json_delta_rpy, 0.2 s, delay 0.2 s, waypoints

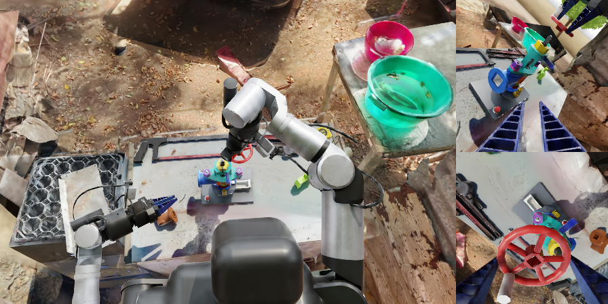R 456 -33 323, -1 -1 -100, -75 66 0, 93. L 335 201 231, 48 -86 -18, -62 -48 62, 23. Camera 18 17 1204, 44 -1 -90, -6 -100 -2

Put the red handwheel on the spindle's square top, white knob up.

{"right": {"position": {"x": -8.8, "y": 39.0, "z": 0.4}, "rotation": {"roll": 0.4, "pitch": 0.0, "yaw": 6.8}, "grip": 0.77}, "left": {"position": {"x": 0.5, "y": -0.4, "z": 0.7}}}
